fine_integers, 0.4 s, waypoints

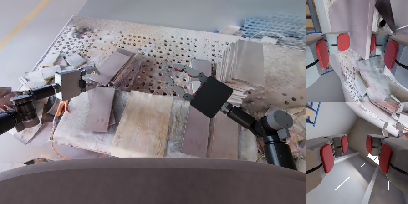R 518 -81 229, 65 76 0, -67 58 -47, 50. L 651 351 40, 73 -38 -57, -50 28 -82, 15. Base. Camera 79 -3 760, 47 1 -88, 0 -100 -1
51812,-8115,22903,-9814,12368,2930,4985,65079,35065,4048,-12320,20839,-10729,1497,0,0,0

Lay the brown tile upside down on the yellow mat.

51810,-8119,22903,-9806,12368,2914,4991,65539,34190,8242,-12120,20163,-11658,1230,0,0,16
